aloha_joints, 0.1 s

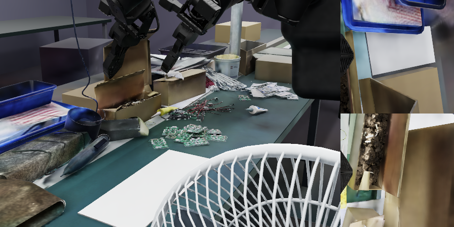R joints -89 -30 99 -118 -135 -1 -84, 460 -16 175, 55 -4 -84, 5 -100 8, 0. L joints 60 138 51 -104 143 21 45, 569 152 178, 50 -3 -87, -15 -99 -5, 0. Camera -206 1145 460, 46 -83 -32, -87 -49 0
[1.043, 2.407, 0.888, -1.808, 2.495, 0.373, 0.780, 0.00, -1.546, -0.520, 1.732, -2.065, -2.359, -0.021, -1.473, 0.00]

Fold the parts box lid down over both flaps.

[1.064, 2.467, 0.893, -1.690, 2.503, 0.412, 0.732, 0.00, -1.546, -0.520, 1.732, -2.065, -2.359, -0.021, -1.473, 0.00]
